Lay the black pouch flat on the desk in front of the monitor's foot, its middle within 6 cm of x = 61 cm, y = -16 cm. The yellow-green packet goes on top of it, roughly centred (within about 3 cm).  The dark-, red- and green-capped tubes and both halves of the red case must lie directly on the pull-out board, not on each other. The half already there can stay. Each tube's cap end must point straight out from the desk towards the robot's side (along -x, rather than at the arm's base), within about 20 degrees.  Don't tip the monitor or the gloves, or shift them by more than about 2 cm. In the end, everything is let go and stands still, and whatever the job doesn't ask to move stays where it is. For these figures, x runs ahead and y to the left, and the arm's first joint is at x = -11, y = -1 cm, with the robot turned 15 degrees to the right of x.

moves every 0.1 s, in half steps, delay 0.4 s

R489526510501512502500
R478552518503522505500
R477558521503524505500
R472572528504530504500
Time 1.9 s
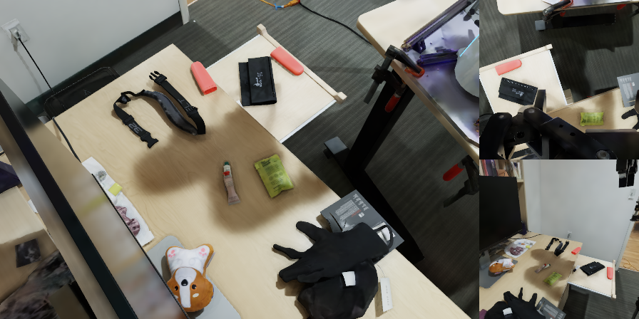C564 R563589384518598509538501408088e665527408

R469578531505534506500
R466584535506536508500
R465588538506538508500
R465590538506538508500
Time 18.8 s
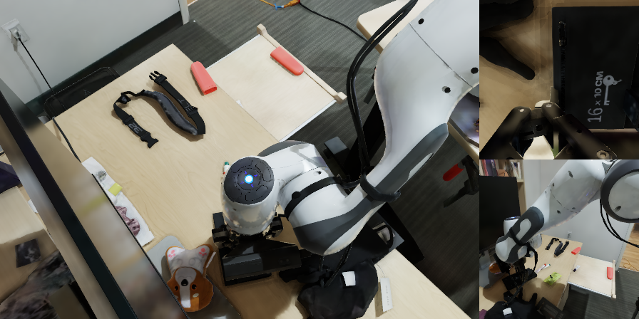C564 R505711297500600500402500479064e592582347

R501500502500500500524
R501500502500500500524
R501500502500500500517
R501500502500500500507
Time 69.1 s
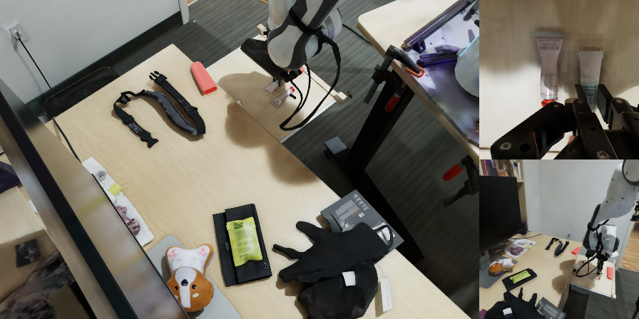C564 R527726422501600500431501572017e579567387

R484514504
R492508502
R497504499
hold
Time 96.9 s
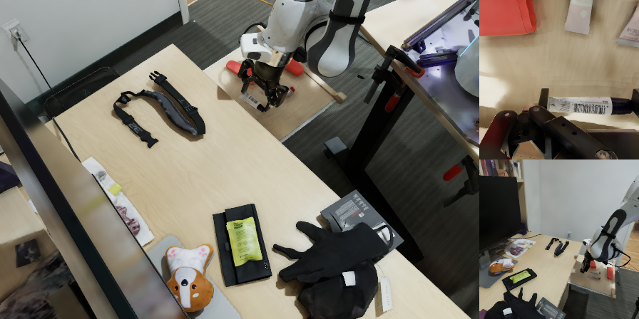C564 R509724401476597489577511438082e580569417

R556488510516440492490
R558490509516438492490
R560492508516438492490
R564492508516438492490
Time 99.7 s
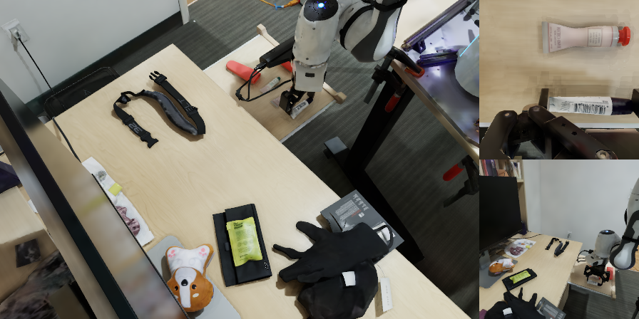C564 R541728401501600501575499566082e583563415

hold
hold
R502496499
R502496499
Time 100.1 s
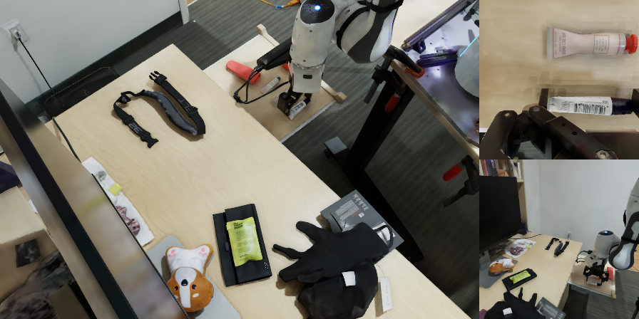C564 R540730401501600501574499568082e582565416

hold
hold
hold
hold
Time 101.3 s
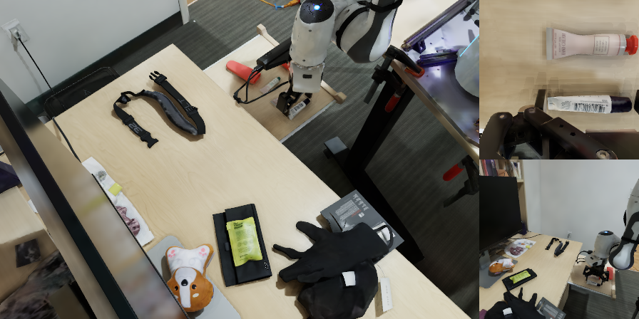C564 R540730401501600501574499568087e582565417

hold
hold
hold
R499468498
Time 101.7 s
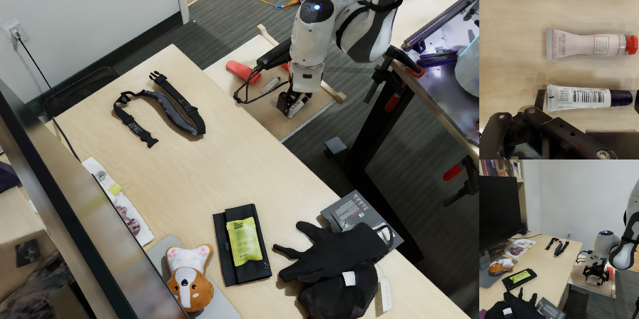C564 R540730401501600501574499568087e582565417

R497436499
R487392502
R480358505
R469340509
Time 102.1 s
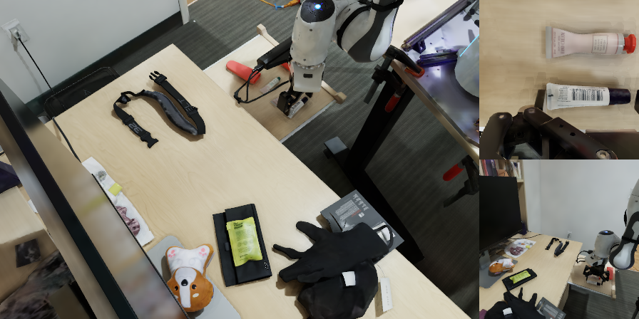C564 R540729401501600501573499568087e584563417

R462334510
R457338508
R454342506
R467392501
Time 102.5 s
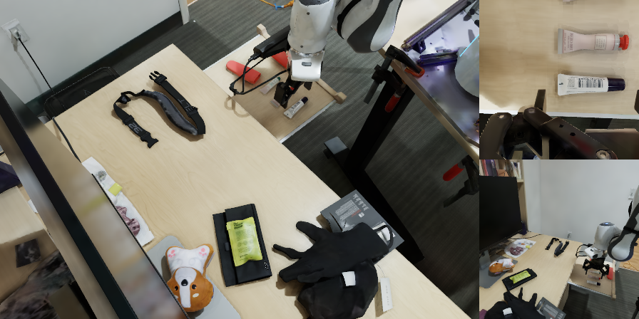C564 R536716400500600500574500568087e591555420

R480438501
R489478496
R495498494
R494504492
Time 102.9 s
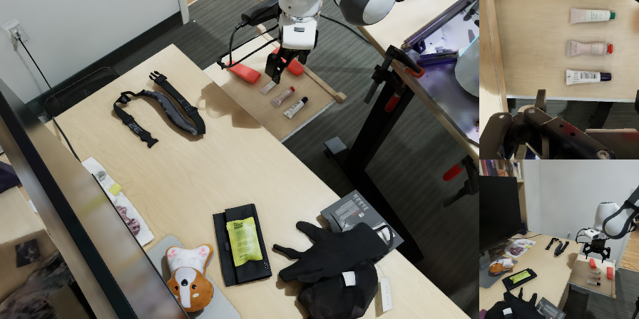C564 R529692402500600501573499568087e605542420

R489502492
R489500492
R487500493
R488502495
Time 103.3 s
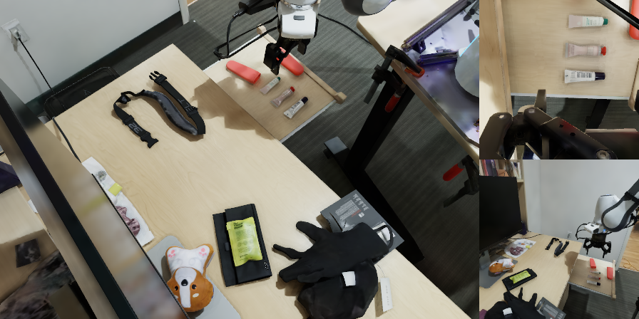C564 R529686403501600503573498568087e609539417

R489502496
R492502497
R495502498
R497502499
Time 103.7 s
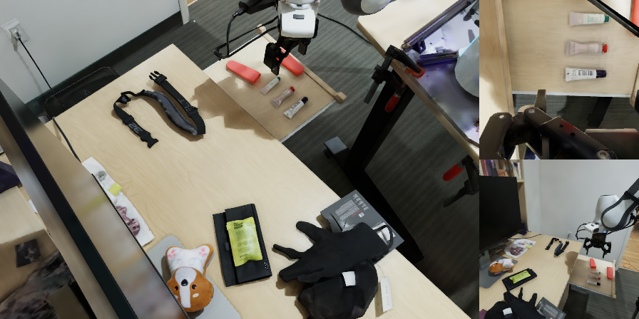C564 R529686402501600501573499568087e609539418

hold
hold
hold
hold
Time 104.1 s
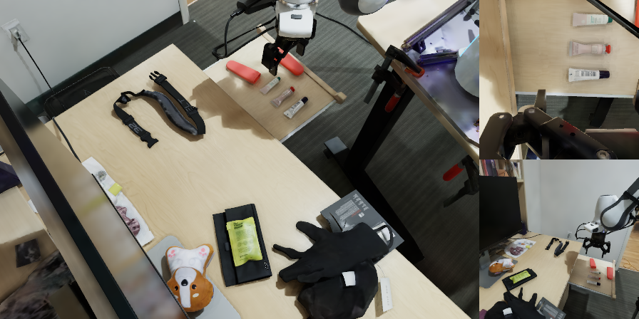C564 R528687402501600500574499568087e608539418

hold
hold
hold
hold
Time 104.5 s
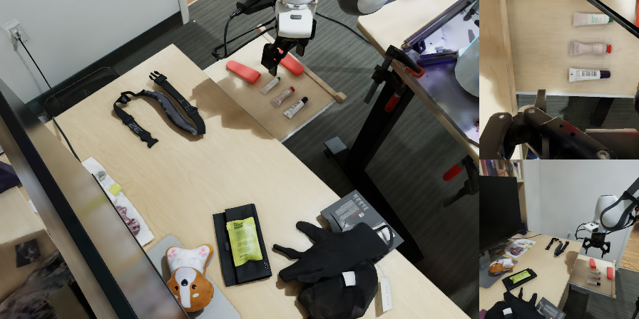C564 R527687402501600500574499568087e608539418

hold
hold
hold
hold
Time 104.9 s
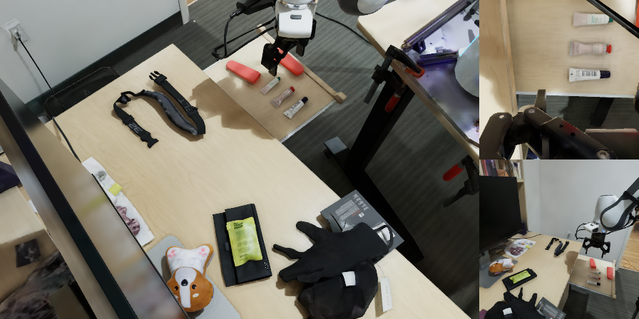C564 R527687402501600500574499568087e608539418

hold
hold
hold
hold
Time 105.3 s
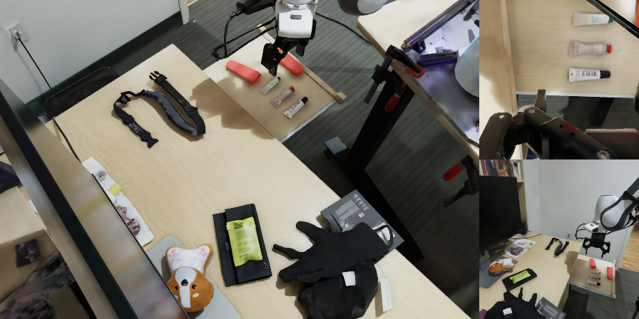C564 R527687402501600500574499568087e608539418

done
